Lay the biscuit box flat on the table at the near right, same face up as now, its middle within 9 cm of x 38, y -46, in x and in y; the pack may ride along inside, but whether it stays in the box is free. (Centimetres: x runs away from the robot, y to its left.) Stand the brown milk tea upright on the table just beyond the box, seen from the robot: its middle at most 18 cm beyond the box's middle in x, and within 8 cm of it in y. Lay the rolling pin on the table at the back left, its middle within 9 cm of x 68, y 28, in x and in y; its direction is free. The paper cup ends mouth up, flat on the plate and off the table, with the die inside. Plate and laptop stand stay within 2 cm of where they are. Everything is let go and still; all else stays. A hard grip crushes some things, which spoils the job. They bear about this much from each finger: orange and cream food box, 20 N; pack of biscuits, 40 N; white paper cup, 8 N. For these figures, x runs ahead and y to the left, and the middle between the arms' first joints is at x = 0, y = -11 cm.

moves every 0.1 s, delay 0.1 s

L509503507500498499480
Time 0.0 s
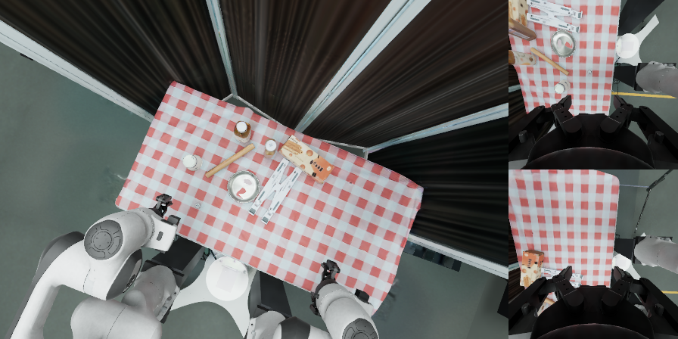C588 R548712175501600498463498407085e503626067 L428710222500600501464501407085e386627111

L518506513500497498480
L534513524500495496483
L542515530500493495492
L547517534500492495500
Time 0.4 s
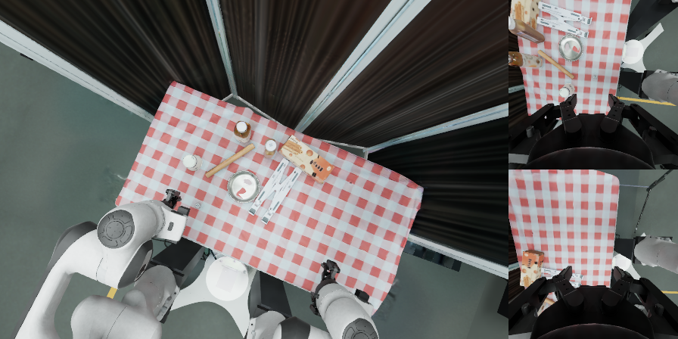C588 R548712175501600498463498407085e503626067 L437714229504600502470503405065e390623121

L548516535500492495500
L549516536500492494500
L548517536499492494500
L548517535499492494500
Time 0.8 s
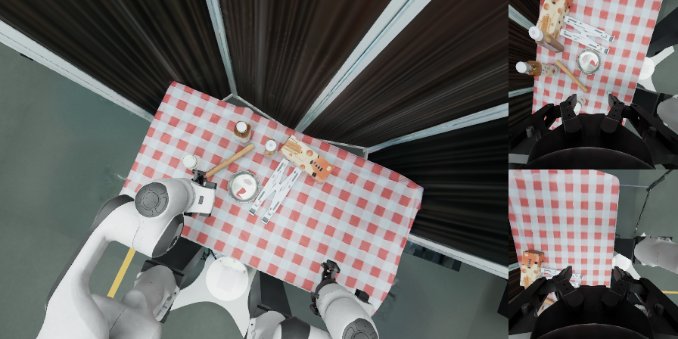C588 R548712175501600498463498407085e503626067 L458721243512599503483505402065e400619141

L549517535499492494500
L550516535499492494500
L549517536499492494500
L549517536499492494500
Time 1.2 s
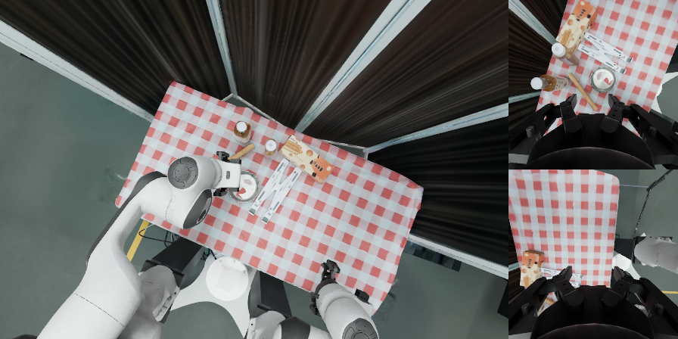C588 R548712175501600498463498407085e503626067 L478728258520598504495505400065e410621162

L549517535499493494500
L548516536498493494500
L548516536498492494500
L541515531498493495500
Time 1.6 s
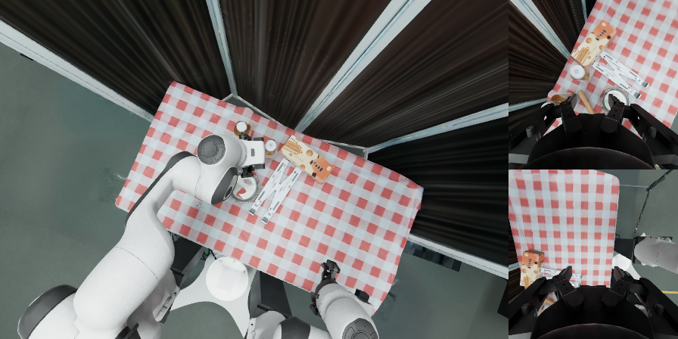C588 R548712175501600498463498407085e503626067 L498736273529596505507503400065e420629179

L536513525499495496500
L521511515499497497500
L510512509
L502509502
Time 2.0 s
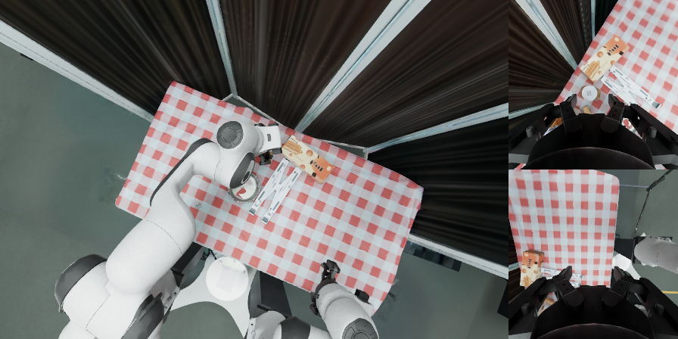C588 R548712175501600498463498407085e503626067 L511741281533594505514501401065e427637189

L501502501
L501499501
hold
hold
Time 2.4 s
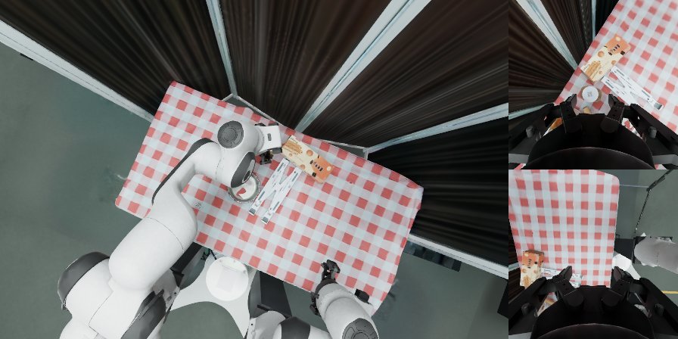C588 R548712175501600498463498407085e503626067 L511742282533594505514501401065e428638190

hold
L500505504
L499509508
L502516508
L506520504
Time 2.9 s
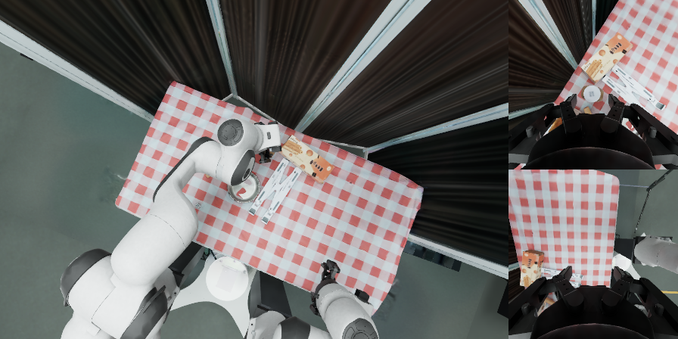C588 R548712175501600498463498407085e503626067 L511744283533594505514500401065e428639192

L509518501
L508514501
L503505502500499500460
L501501501500499500460
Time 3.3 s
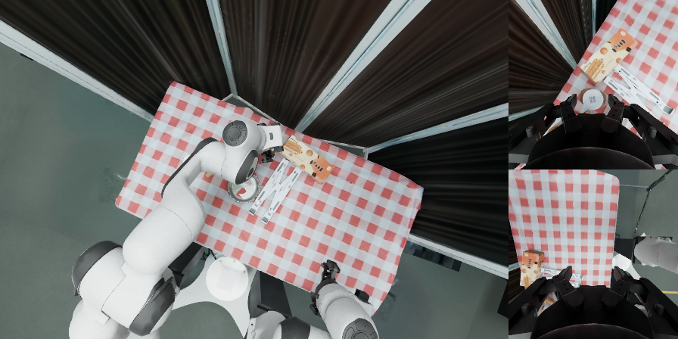C588 R548712175501600498463498407085e503626067 L513752284533594505514500401063e431643195

L501499501501500500460
L500499500500500500460
L499500500500500500460
L499501500500500500460
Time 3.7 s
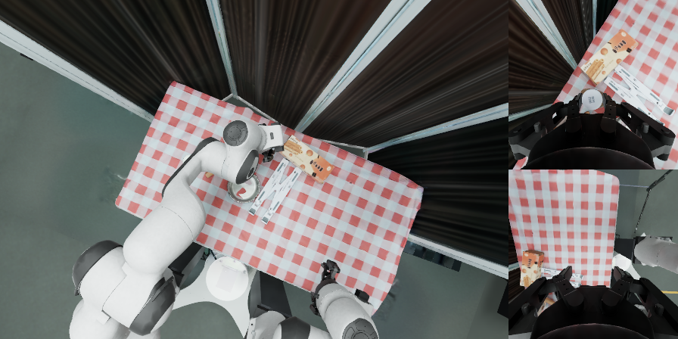C588 R548712175501600498463498407085e503626067 L514752284533594505514500401041e431643195

L500501500500500500460
L500501500500500500460
L500488500
L500475500
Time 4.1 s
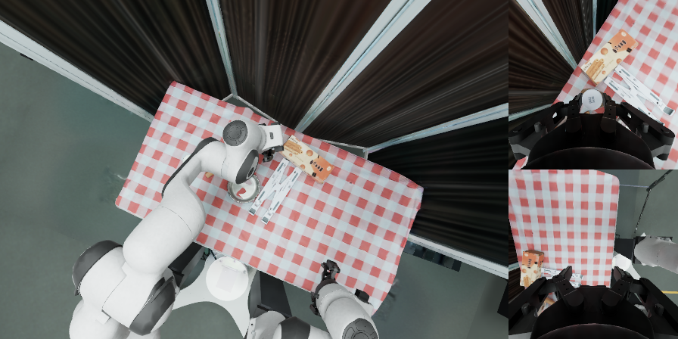C588 R548712175501600498463498407085e503626067 L513752284534594505514500401040e430642194

L500452500
L500438500500500500462
L494437497500500500462
L488444494500500501462
